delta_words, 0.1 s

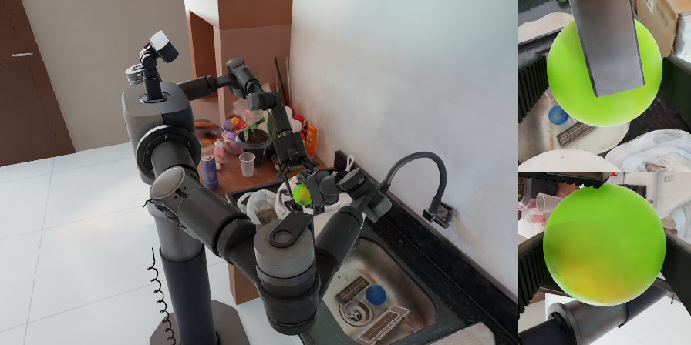R 136 635 810, -18 68 71, 34 72 -61, 66. L 138 632 813, 25 58 -78, -96 24 -13, 72. Camera 902, 0 56 83, 100 0 0

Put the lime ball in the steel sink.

R right 0 tipaway 0 close 5 L left 2 up 3 away 4 tipaway 0 open 3
